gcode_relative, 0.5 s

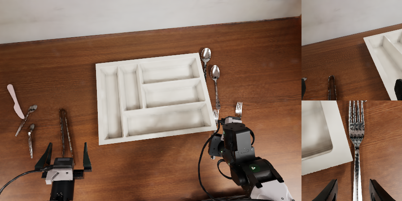R 230 -247 61, 47 -9 -88, -26 -96 -4, 35. L 244 240 167, 99 -5 -14, -8 -98 -21, 94. Camera 162 9 756, 32 -5 -95, -11 -99 1

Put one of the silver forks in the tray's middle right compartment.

T1 G91 G1 X-1.9 Y-0.7 Z-28.2 A-0.5 B5.5 C0.0 S35.1
